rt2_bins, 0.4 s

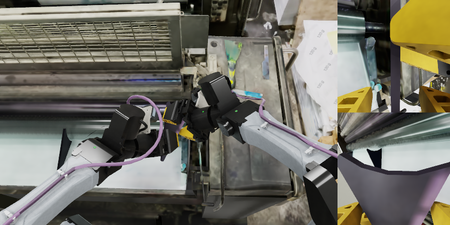R 304 48 126, 9 78 -62, -22 -59 -77, 65. L 255 66 127, 37 -59 -72, -9 -79 60, 43. Camera -5 -6 854, 43 9 -90, 4 -100 -8

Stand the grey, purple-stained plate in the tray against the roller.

0 128 128 128 128 128 128 188 128 128 128 128 128 128 255
